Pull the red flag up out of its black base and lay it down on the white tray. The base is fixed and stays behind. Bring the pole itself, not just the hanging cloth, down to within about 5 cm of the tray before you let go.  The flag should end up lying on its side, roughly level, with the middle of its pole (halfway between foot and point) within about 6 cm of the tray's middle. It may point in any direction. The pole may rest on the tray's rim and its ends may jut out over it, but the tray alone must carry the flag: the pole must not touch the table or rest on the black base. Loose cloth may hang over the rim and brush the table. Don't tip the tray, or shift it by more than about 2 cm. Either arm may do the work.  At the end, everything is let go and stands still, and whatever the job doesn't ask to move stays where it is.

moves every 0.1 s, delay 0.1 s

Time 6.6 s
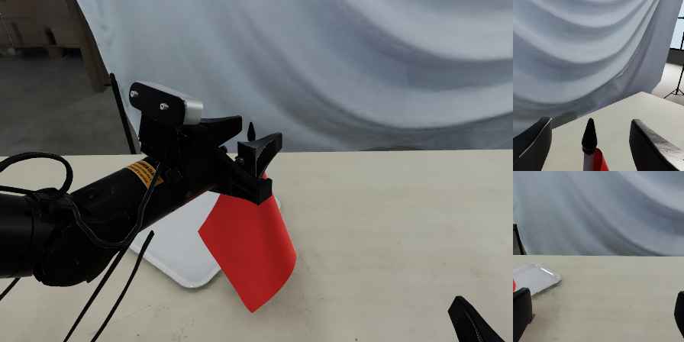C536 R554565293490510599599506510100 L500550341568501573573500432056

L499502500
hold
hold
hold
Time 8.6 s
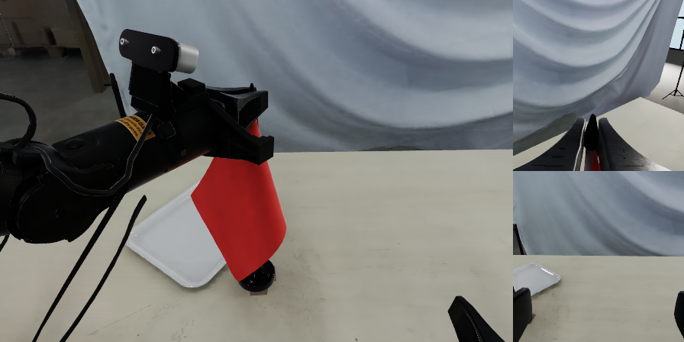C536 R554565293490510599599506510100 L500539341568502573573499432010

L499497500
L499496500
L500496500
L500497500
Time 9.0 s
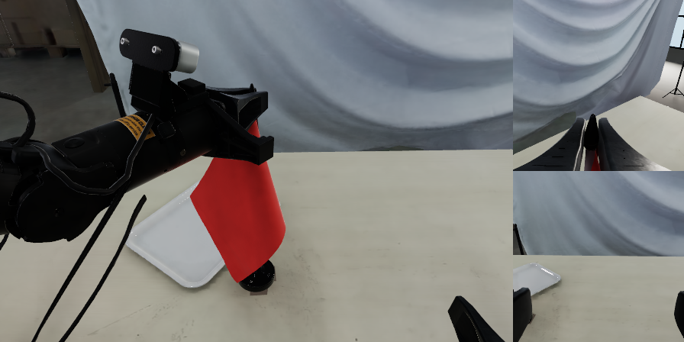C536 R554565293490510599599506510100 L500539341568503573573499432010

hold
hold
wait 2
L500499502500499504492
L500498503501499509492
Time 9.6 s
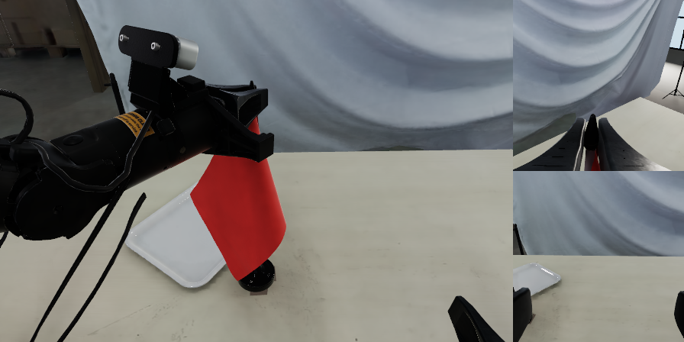C536 R554565293490510599599506510100 L500538341568503573573500432010

L500497507501500516492
L499498509501500521492
L499503511501500524492
L499508512502501526492
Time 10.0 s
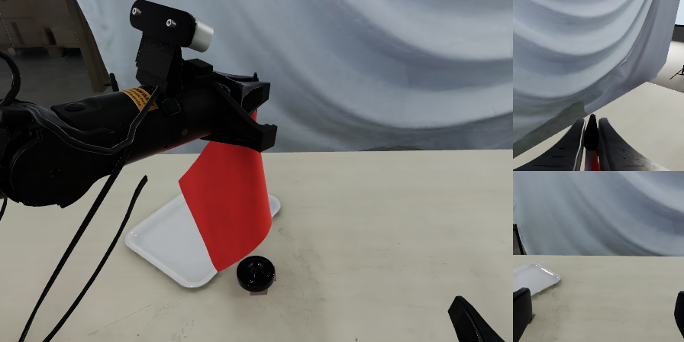C536 R554565293490510599599506510100 L500536344567515573572514432010

L500515514501501527492
L500522516500502526492
L500530517499502527492
L500534517499503527492
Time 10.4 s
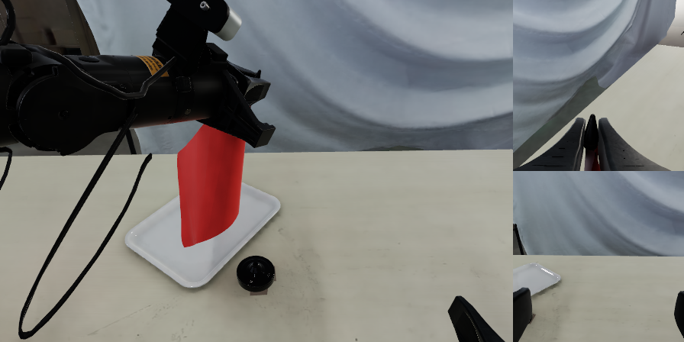C536 R554565293490510599599506510100 L500538347563528572565531431010

L500538517499504527492
L499540517499505527492
L499543515498506526492
L499545513498507526492
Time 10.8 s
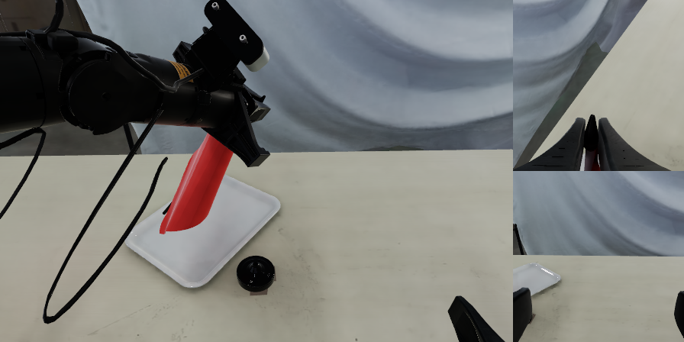C536 R554565293490510599599506510100 L501550353555548568548549427010

L499547511497508525492
L499547511497509525492
L498548510497510525492
L498548509496510524492
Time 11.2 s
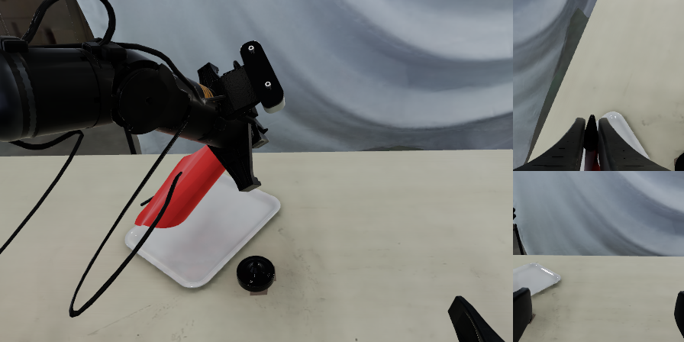C536 R554565293490510599599506510100 L501563356547563562526557422010

L498549508496511524492
L498549507496512524492
L497548506495512523492
L497548505495513523492
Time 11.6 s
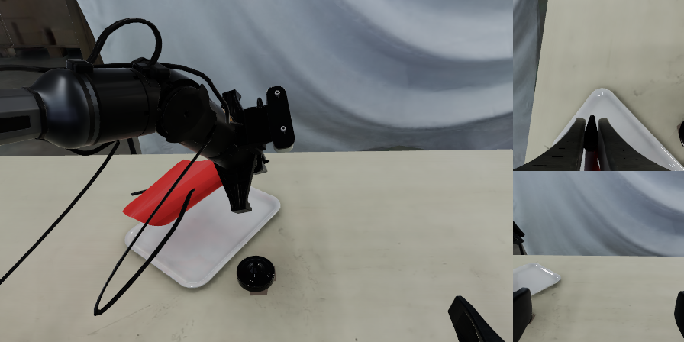C536 R554565293490510599599506510100 L501577359537576554502558418010

L497548504494513523492
L497547504494514523492
L497549502493514522492
L497548501493514520492
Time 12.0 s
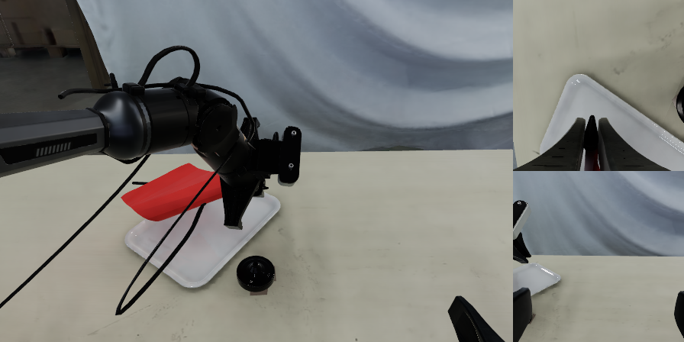C536 R554565293490510599599506510100 L500590361526586545477551417010

L497537499494510515492
L497532498496507510492
L498528498497505506492
L500526498498504505492
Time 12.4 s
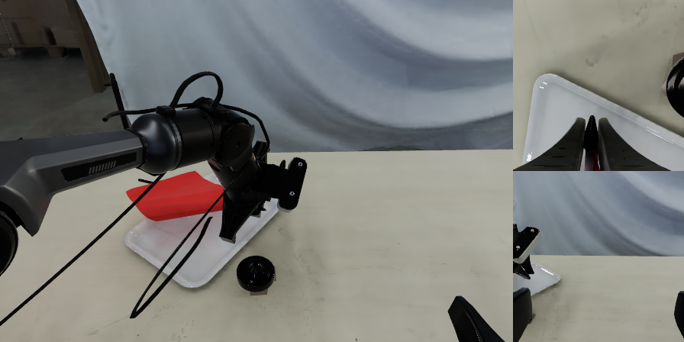C536 R554565293490510599599506510100 L499599361519590539465543417010

L500525498498504504492
L501521499499503503492
L502517499499503502492
L502516499499503502492
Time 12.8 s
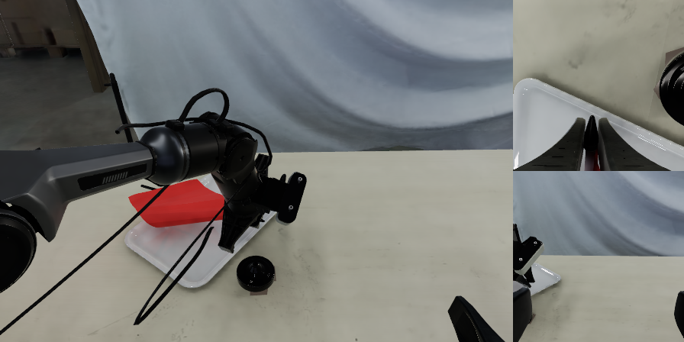C536 R554565293490510599599506510100 L499605361517591537462541417010

L501516499499503502492
L502516499500503502492
L502515500
L501512499
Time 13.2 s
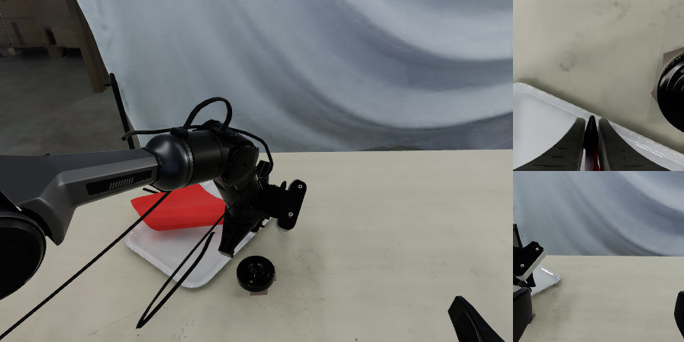C536 R554565293490510599599506510100 L499608361516592537460540417010

L501511498
L500509497
L500509497
L500509497
L500509497
L500508497
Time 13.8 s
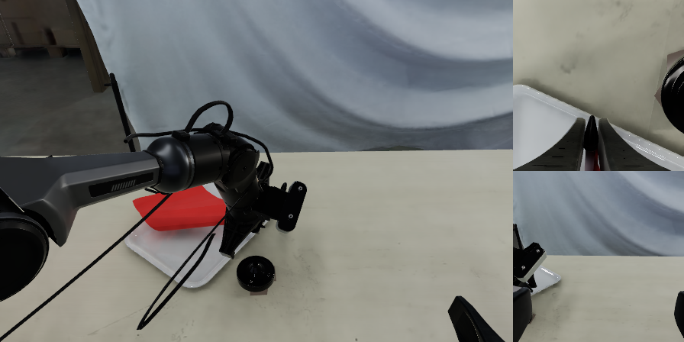C536 R554565293490510599599506510100 L499609361516592537460540418010

L501506497
L501503498
hold
hold
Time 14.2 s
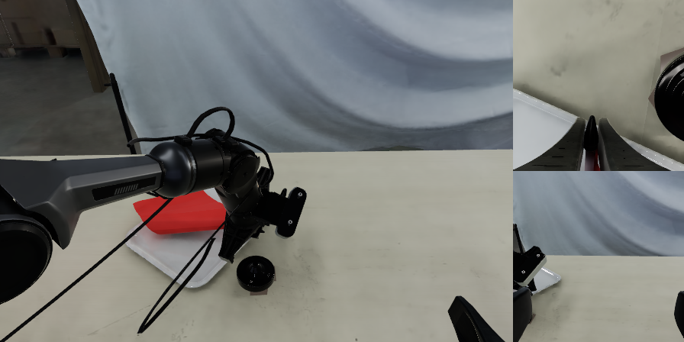C536 R554565293490510599599506510100 L499611361516592536459539418010

hold
hold
L500499500499500500520
L500499500500500500520
L500500500500500500515
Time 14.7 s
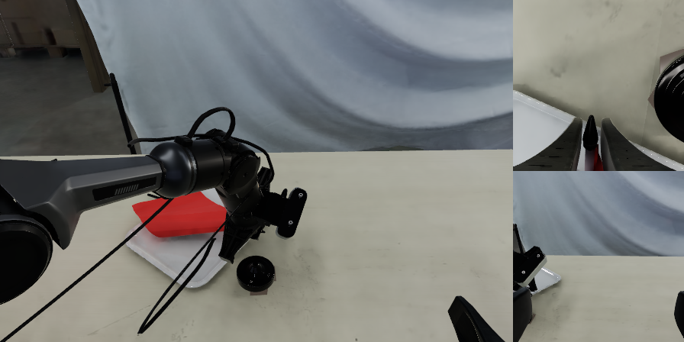C536 R554565293490510599599506510100 L499611361516592536458539418027

hold
hold
hold
hold
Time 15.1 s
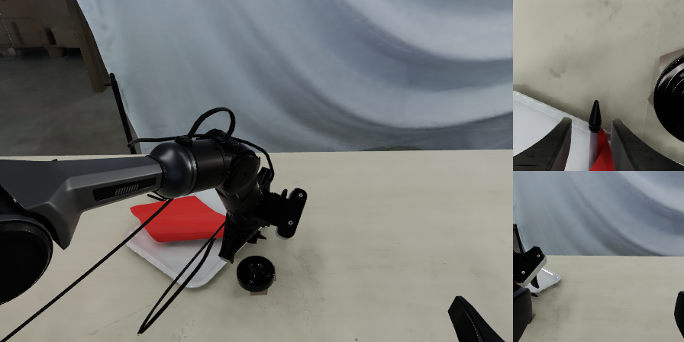C536 R554565293490510599599506510100 L499611360516592536458539418028

L498489496
L496480492
L493460483
L490445476
L488436471
L487434470
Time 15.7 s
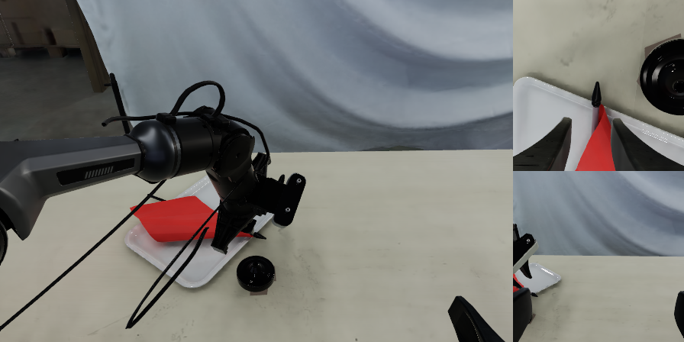C536 R554565293490510599599506510100 L497596355516591537458540419028

L491457478
L494479486
L496497493
L497502495
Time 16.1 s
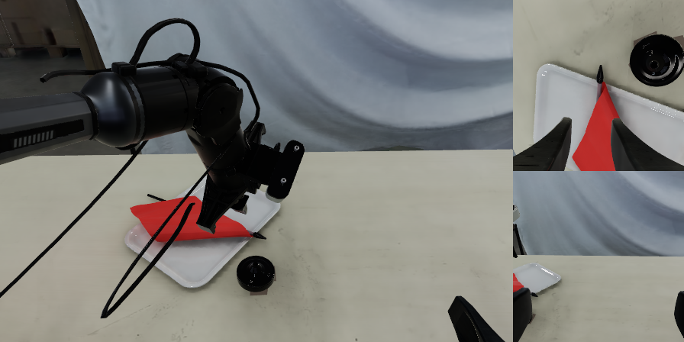C536 R554565293490510599599506510100 L495584351516591538458541419028

L498501496
L498500497
L499499497
L499499498
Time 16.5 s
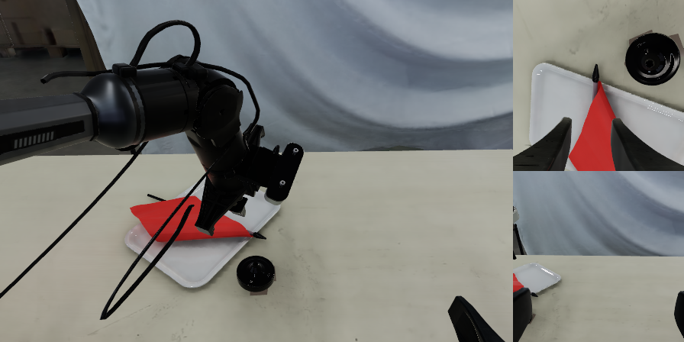C536 R554565293490510599599506510100 L495585350515592537458540419028

hold
hold
hold
hold
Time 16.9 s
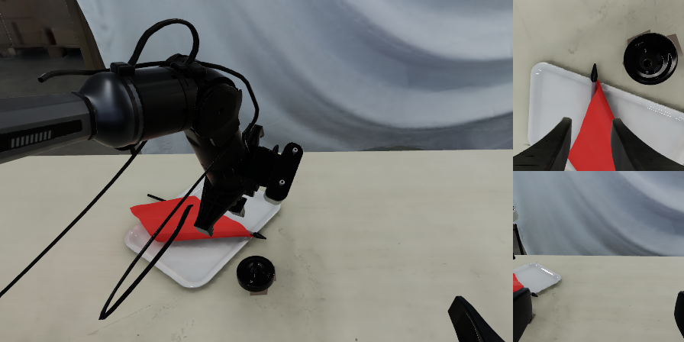C536 R554565293490510599599506510100 L495585350515592537458540418028

hold
hold
hold
hold
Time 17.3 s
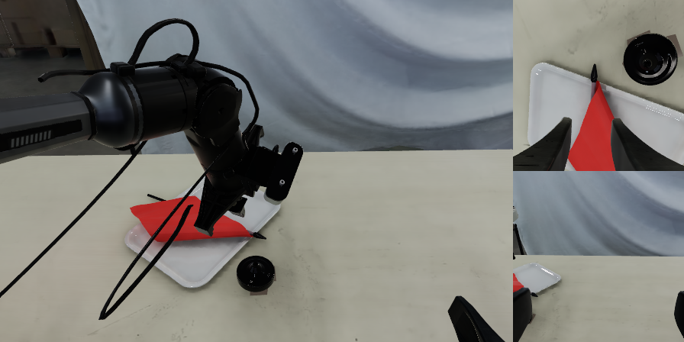C536 R554565293490510599599506510100 L495585350515592537458540418028

hold
hold
hold
hold
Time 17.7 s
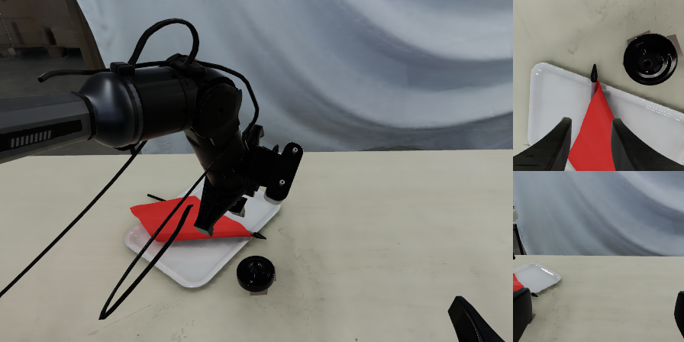C536 R554565293490510599599506510100 L495585350515592537458540418028

hold
hold
hold
hold
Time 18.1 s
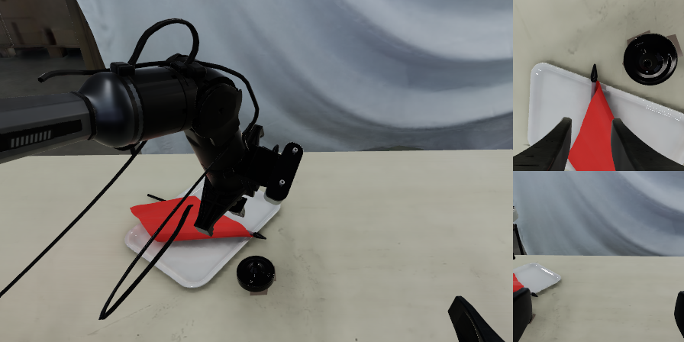C536 R554565293490510599599506510100 L495585350515592537458540418028

done
